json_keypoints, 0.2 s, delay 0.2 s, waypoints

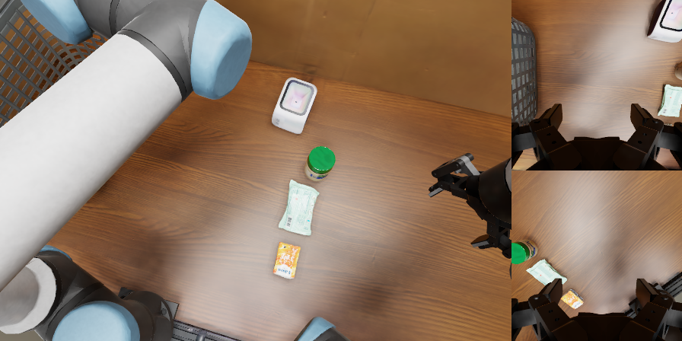R 325 -246 325, -3 1 -100, -67 -74 1, 85. L 460 241 329, -4 4 -100, 5 -100 -4, 80. Camera 141 24 820, 33 9 -94, 26 -97 0
{"right": {"points": [328.3, -247.4, 444.6, 360.4, -207.5, 324.1, 290.1, -285.3, 325.2]}, "left": {"points": [464.9, 236.8, 448.4, 462.7, 191.5, 326.6, 457.3, 291.1, 330.6]}}

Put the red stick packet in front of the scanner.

{"left": {"points": [458.2, 363.3, 450.3, 455.6, 318.5, 328.4, 450.6, 418.2, 332.7]}}
